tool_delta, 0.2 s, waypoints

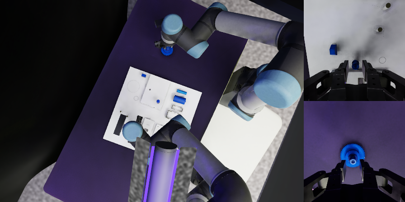R 77 1261 369, 1 100 0, 97 -1 26, 25. L -74 1298 -31, 0 100 0, 35 0 94, 26. Camera 1343, 0 100 8, 100 0 0

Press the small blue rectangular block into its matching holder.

R500500500500500500501 L500501483500500500501
